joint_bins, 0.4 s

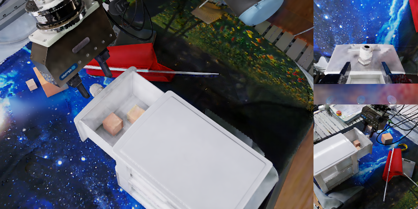R joints -23 -83 88 -85 -67 67, 547 27 194, 2 43 -90, -100 4 0, 55. Camera 775 327 754, -41 -28 -87, -61 79 4

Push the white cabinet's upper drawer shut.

132 128 131 127 137 130 131
